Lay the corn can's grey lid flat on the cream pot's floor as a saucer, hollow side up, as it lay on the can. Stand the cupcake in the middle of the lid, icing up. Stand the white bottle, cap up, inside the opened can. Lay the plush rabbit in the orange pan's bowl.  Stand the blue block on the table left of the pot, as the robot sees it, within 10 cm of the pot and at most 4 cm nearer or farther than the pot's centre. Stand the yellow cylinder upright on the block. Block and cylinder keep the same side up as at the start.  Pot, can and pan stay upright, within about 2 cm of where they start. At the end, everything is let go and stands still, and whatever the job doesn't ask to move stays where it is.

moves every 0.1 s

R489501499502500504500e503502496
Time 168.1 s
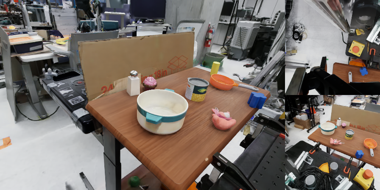C529 R627463348537593499438524426088e644402236

R462503497507499514500e511507486
R426503493514498528500e523516473
R397496484519499540500e534526460
R388485474520501546500e543534453
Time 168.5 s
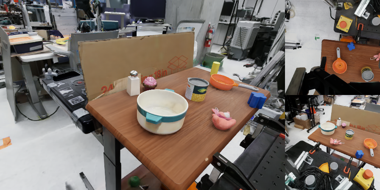C529 R605463348511599511434515427088e648405232

R400477468517503544500e544538453
R429478470513504535500e537534462
R462487479508503522500e525525473
R484495488504503512500
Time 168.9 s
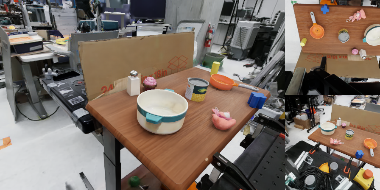C529 R584457341480595523430502429088e657412223

R493500495502502506500
R495502499500502504500
R495502500500501503500
R496501500
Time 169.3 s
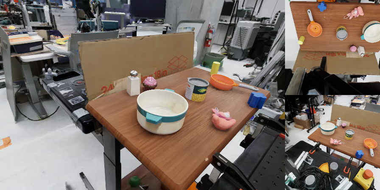C529 R583457340477594524429501429088e659414221

R498500500
hold
hold
hold
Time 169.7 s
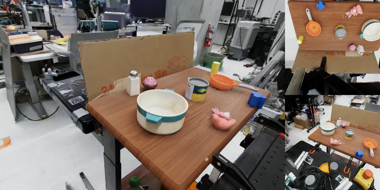C529 R582457340476594524429500430088e659413222

hold
R500502502e498498501
R495507508499501499500e493492508
R488515516497502498500e485483519
R479525527496502496500e475473533
R469537537494503495500e464463548
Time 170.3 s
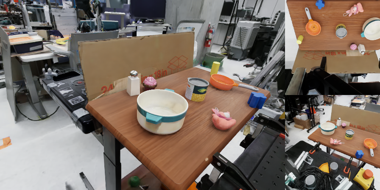C529 R580461343476594524428499431088e656411225

R461550545492503493500e453458563
R454562549491503492500e443457577
R449572551490503491500e434461588
R446583551489503490500e427469596
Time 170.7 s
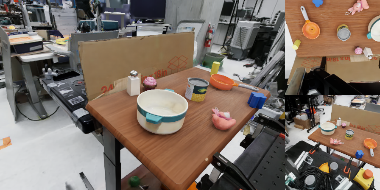C529 R570479355482597518425498434088e644401242

R447593548489503490500e421479600
R449601544490502490500e418491601
R453607537490502490500e418504598
R458609530491502490500e422515592
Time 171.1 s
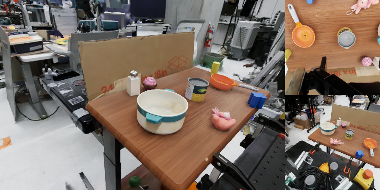C529 R558509365490599509422498437088e624397266

R464606523491502491500e428523584
R471598517492502492500e436529573
R476585512494501494500e445531561
R479567509496500495500e456528546
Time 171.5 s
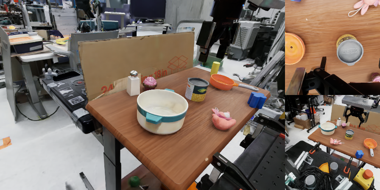C529 R553538368497600502421499439088e608403286

R483546507497500496500e468522532
R486525506498500497500e480515519
R488510506
R490502505
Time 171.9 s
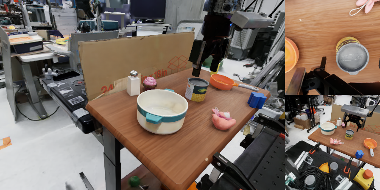C529 R551546369499600500420499440088e603407292

R491500503
R492501502
R493502500
R496503499
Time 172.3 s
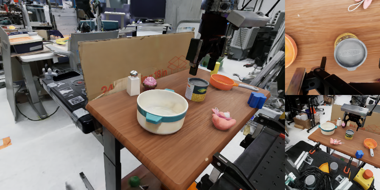C529 R549546370499600501420500440088e602408293

R499503499
hold
R502500500
R502499500
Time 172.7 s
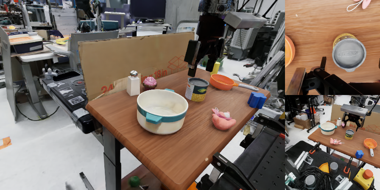C529 R548547370500600499420500439088e601408293

R502498500
R502498500
R502499500
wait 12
R500505500
R499510501
R498514502
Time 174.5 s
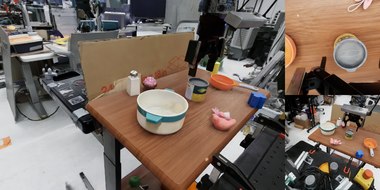C529 R549547370500600499421500439088e601408294

R497516503
R497517504
R496517504
R496517504
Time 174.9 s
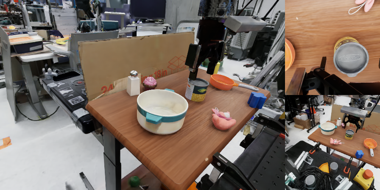C529 R550549369502600498421500439088e600409295

R496517505
R496517505
R495514505
R495512505
